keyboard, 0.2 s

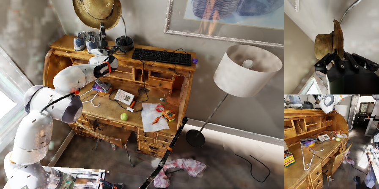R -273 377 963, -1 -76 65, -39 61 69, 22. Camera 1028, 0 75 66, 100 0 0

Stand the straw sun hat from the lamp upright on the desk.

> d1 r2 s1 x22
